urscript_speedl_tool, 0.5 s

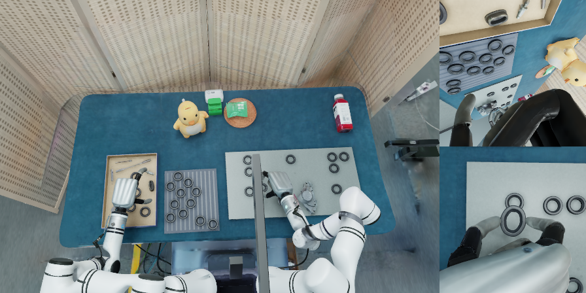R 177 1245 302, -43 90 -2, -6 -1 100, 37, tips 23 97 117, 18 128 142, -2 80 88, -16 86 79, -35 85 78. L -280 1164 290, 60 68 43, -16 -42 89, 102, tips -9 63 143, -4 154 153, 10 74 84, 22 85 73, 39 88 65. Camera 1342, 0 93 36, 100 0 0

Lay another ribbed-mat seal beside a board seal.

speedl(in_tool([-0.256, 0.067, -0.122, -0.23, 0.00, 0.51]), a=5) # right
rq_move(173) # right
set_thumb([0.000, 0.000, 0.000]) # right
set_index([0.000, 0.000, 0.000]) # right
set_middle([0.000, 0.000, 0.000]) # right
set_ring([0.000, 0.000, 0.000]) # right
set_little([0.000, 0.000, 0.000]) # right
speedl(in_tool([0.000, 0.000, 0.000, 0.00, 0.00, 0.00]), a=5) # left
rq_move(0) # left
set_thumb([0.000, 0.000, 0.000]) # left
set_index([0.000, 0.000, 0.000]) # left
set_middle([0.000, 0.000, 0.000]) # left
set_ring([0.000, 0.000, 0.000]) # left
set_little([0.000, 0.000, 0.000]) # left
